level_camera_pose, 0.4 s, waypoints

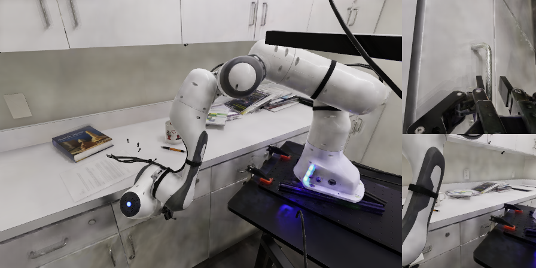R -134 685 662, 20 69 70, 41 59 -70, 26. Camera 555, 0 47 88, 100 0 0
R466671415520569570541559430026

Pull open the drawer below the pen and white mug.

R465672415518570569541559430026
